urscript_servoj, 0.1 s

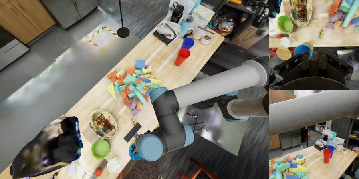R joints -136 -73 89 -110 -88 59, 341 534 239, 2 8 -100, -25 -97 -8, 30. Camera 407 477 917, 14 -26 -95, -88 -47 0
servoj([-2.3698, -1.2753, 1.5515, -1.9142, -1.5297, 1.0270])
rq_move(166)

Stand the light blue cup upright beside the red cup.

servoj([-2.3261, -1.2559, 1.5364, -1.9193, -1.5310, 1.0441])
